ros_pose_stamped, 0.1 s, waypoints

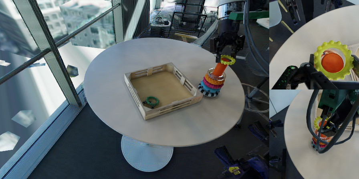R 531 -78 198, -50 17 -85, 34 94 -1, 65. Camera 271 523 549, 60 -34 -72, -48 -88 1
pose: {position: {x: 0.5307, y: -0.0779, z: 0.1983}, orientation: {x: -0.165, y: -0.947, z: -0.044, w: 0.273}}
gripper: {position: 0.0655}

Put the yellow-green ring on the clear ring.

pose: {position: {x: 0.5370, y: -0.0800, z: 0.1806}, orientation: {x: -0.163, y: -0.946, z: -0.046, w: 0.275}}
gripper: {position: 0.0256}
